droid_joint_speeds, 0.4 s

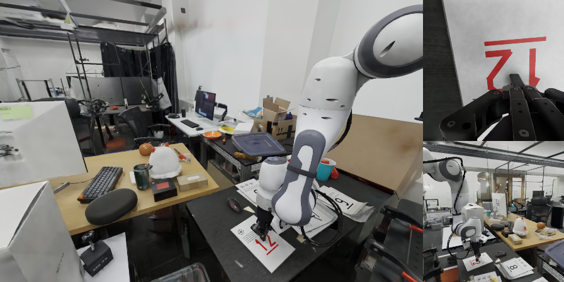R joints 15 58 -1 -119 3 178 19, 489 115 15, 1 0 -100, 17 99 0, 0. Camera 241 588 615, 72 -60 -36, -64 -77 0

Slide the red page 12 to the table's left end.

[0.16, 0.04, -0.01, 0.14, 0.04, -0.10, 0.12, 1.00]
